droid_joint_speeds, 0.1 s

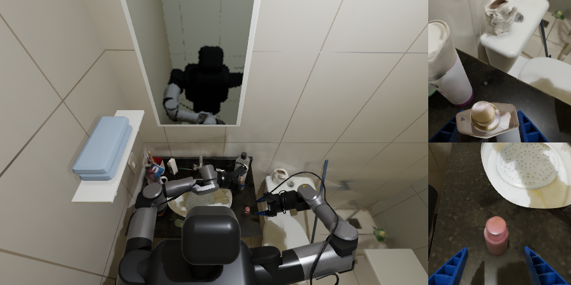R joints -40 -96 58 -89 25 -65 -18, 319 -281 100, 5 77 -63, 100 -6 -1, 55. L joints -86 23 -67 -79 -113 -43 -106, 462 -203 129, 34 -66 -67, -88 -47 1, 48. Camera -77 -28 1114, 65 -2 -76, -1 -100 1

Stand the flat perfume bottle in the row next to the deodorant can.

[0.00, 0.00, 0.00, 0.00, 0.00, 0.00, 0.00, 0.45, -0.02, 0.01, 0.00, 0.02, 0.02, 0.01, 0.02, 0.95]
